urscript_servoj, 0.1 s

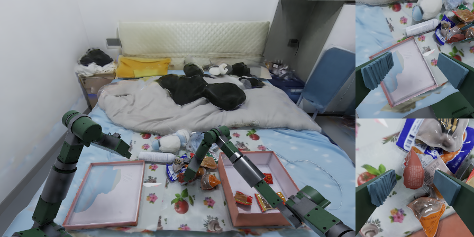R joints 146 -91 -128 -55 39 90 -29, 647 -67 69, 12 24 -96, 88 -47 -1, 65. L joints -120 -94 119 -116 -9 118 -12, 623 229 253, 39 -17 -90, -40 -91 0, 77. Torso joints 505. Base. Camera 136 -3 786, 80 -1 -59, -2 -100 0
servoj([2.5568, -1.5857, -2.2337, -0.9563, 0.6870, 1.5669, -0.5135]) # right
rq_move(63) # right
servoj([-2.0873, -1.6384, 2.0798, -2.0170, -0.1612, 2.0518, -0.2141]) # left
rq_move(27) # left
set_torso([0.505])
set_base([0.000, 0.000, 0.0000])

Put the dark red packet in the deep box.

servoj([2.5538, -1.5857, -2.2355, -0.9487, 0.6863, 1.5579, -0.5173]) # right
rq_move(70) # right
rq_move(29) # left
set_base([0.000, 0.000, -0.0003])
